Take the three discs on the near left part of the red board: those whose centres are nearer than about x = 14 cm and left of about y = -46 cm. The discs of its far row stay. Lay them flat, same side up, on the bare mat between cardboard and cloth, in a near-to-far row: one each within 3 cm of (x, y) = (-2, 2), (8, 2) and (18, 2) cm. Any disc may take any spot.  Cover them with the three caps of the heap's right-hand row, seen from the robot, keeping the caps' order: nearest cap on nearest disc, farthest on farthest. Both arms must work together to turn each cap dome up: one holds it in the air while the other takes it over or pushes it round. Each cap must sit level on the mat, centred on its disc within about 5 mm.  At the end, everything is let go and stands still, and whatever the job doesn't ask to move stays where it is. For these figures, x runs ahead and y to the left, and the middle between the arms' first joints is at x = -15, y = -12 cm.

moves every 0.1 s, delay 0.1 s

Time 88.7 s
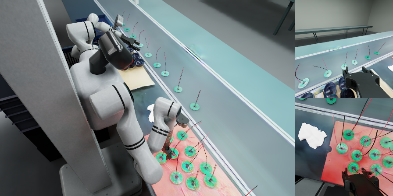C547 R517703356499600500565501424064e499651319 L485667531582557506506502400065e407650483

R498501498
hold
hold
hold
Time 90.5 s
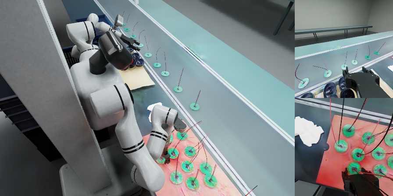C547 R516711354500600500565500424064e498644308 L485667531582557506506502400065e407650483

R500504500
R500503500
R500504500e499497496
R499504500e499497496
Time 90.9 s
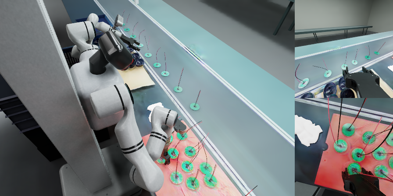C547 R516713354500600500565500424064e497644308 L485667531582557506506502400065e407650483

R500503499
R501504500
R501504499
R500500500
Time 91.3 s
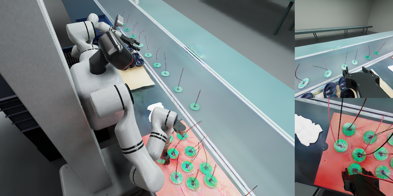C547 R516714354500600500566500424064e497644308 L485667531582557506506502400065e407650483

hold
R500499500
R500498500
hold
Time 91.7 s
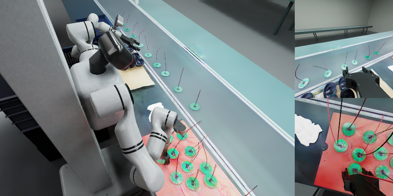C547 R516713354499600499565500424064e497644308 L485667531582557506506502400065e407650483

hold
hold
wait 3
R500500500500499500485
R500500500500499500485
